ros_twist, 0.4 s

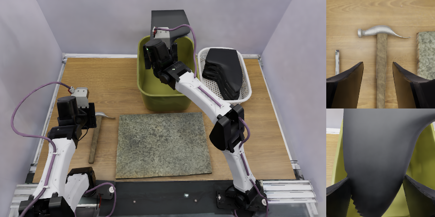R 499 59 258, 92 9 -37, 12 -99 6, 78. L 257 342 127, 76 6 -65, 9 -100 2, 47. Camera -169 18 940, 52 2 -85, 7 -100 2

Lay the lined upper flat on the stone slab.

right_twist: {linear: {x: -0.102, y: -0.030, z: 0.054}, angular: {x: 0.05, y: -0.11, z: 0.36}}
right_gripper: {position: 0.039}
left_twist: {linear: {x: 0.000, y: 0.000, z: 0.000}, angular: {x: 0.00, y: 0.00, z: 0.00}}
left_gripper: {position: 0.048}
